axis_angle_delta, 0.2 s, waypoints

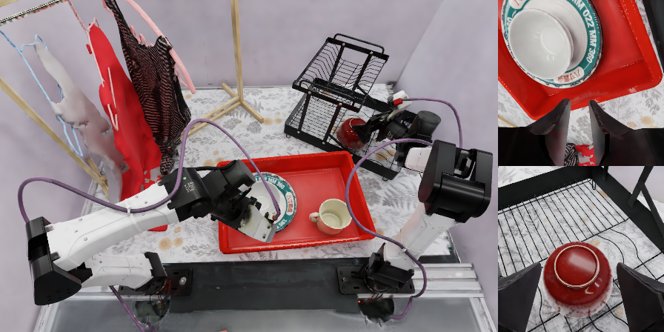R 476 -349 122, 85 49 -19, 49 -87 -1, 84. L 143 66 173, 11 -42 -90, -84 44 -31, 21. Camera -128 22 850, 52 2 -86, 0 -100 -3

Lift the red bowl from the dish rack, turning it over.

right position: 2.0 1.6 -1.0; rotation: 0.24 -0.65 -0.72 0.6; gripper: 7.8
left position: 0.0 0.0 -0.1; rotation: 0.11 -0.99 -0.01 0.7; gripper: 2.2
